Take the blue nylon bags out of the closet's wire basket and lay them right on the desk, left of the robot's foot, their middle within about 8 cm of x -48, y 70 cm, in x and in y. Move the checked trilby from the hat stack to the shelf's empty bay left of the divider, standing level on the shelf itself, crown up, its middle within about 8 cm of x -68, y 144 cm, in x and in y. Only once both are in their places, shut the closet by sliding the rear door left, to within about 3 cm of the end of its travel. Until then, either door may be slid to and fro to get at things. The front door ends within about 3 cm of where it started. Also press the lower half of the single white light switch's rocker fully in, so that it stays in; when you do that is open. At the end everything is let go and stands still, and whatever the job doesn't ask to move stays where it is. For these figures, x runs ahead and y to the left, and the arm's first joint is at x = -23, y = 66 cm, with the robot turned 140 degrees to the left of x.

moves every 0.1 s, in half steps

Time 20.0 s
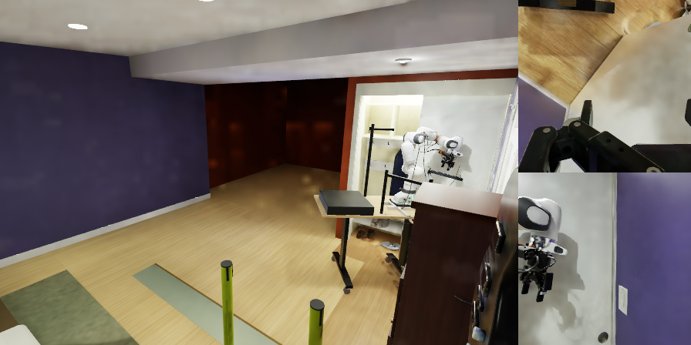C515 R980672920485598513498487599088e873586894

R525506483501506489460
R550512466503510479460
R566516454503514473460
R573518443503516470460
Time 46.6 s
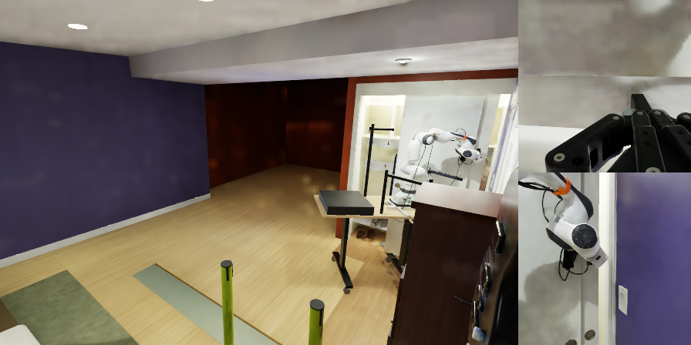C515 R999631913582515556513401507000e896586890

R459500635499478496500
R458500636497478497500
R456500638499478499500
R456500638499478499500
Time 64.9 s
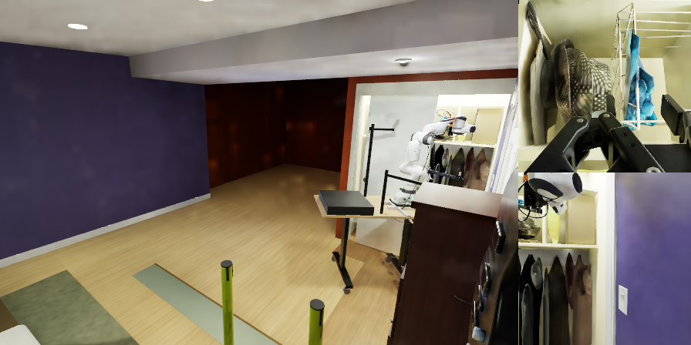C515 R999564978503499600498400499049e891586890

R486482539
R490484531498506504500
R490484528500506506500
R490484525500506506500
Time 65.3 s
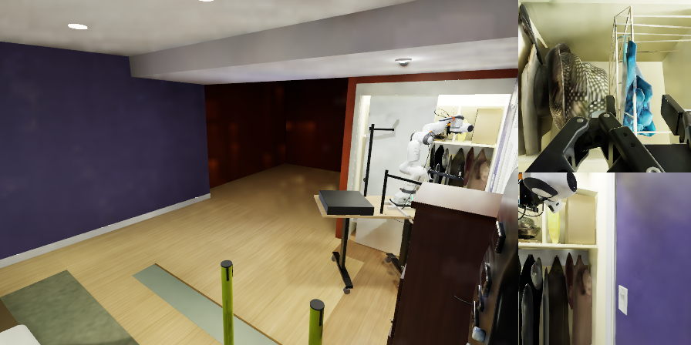C515 R999562983503499600498400499049e891586891

R490486522498506504500
R490488519498506504500
R489490518498504504500
R489490518498504504500
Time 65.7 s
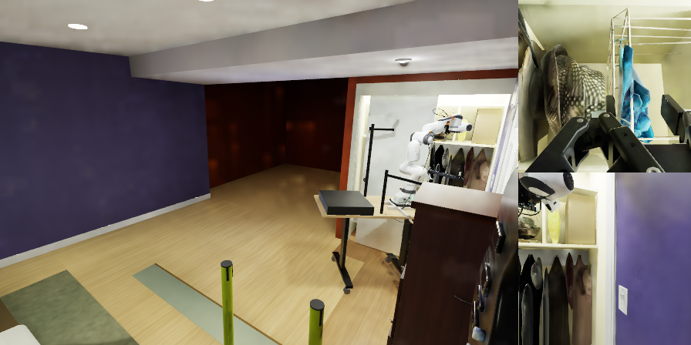C515 R999560986503499600498400499049e891586891

R492492515498506504500
R494494511498506504500
R495496507498506504500
R496496504498506504500
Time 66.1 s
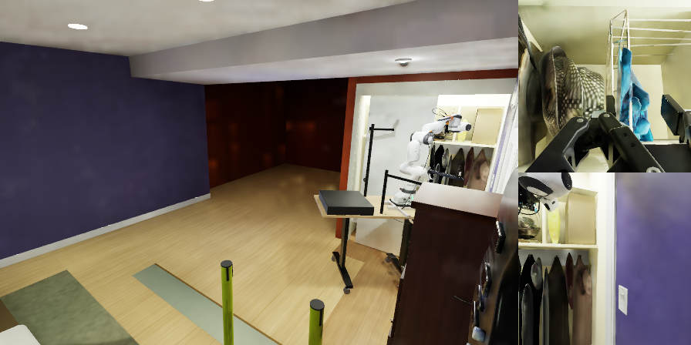C515 R999559988503499600498400499049e891585892

R496498501498506504500
R496498501498504504500
R493500501
R494502500
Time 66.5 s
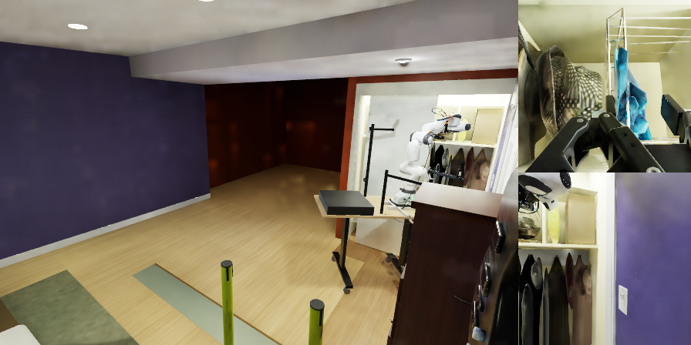C515 R999558988505499600499400499049e891585892

R497506500
R497510500
R497510500
R499508499
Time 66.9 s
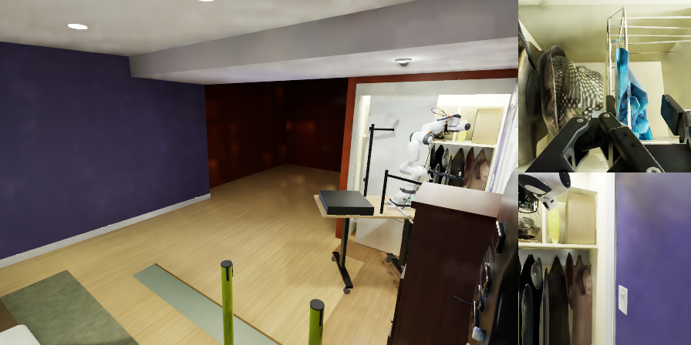C515 R999559988505500600500400500049e890585891

R499506499
hold
hold
hold
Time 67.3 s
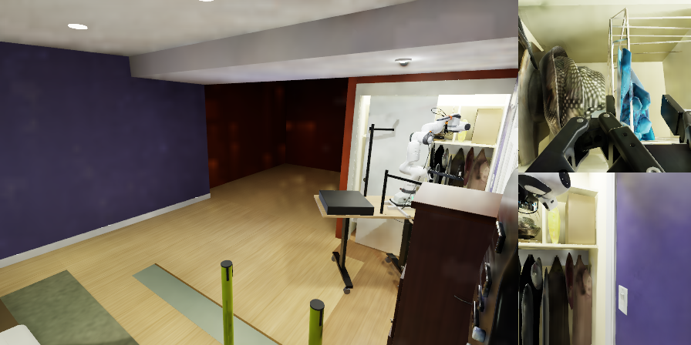C515 R999559988505500600500400500049e890585891

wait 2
R500500518
R502500536
R502500554
R506500564
R511500549
